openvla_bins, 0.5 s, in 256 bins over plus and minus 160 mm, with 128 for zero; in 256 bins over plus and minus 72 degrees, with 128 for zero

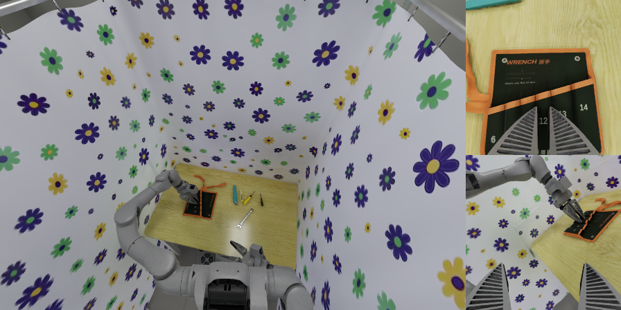R -40 504 1015, -85 -15 50, 52 -15 84, 119. L -260 328 1345, 31 63 71, -18 78 -61, 16. Camera 1293, -1 -62 -79

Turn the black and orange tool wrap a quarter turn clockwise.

128 128 128 128 128 128 253 132 124 124 129 130 131 64
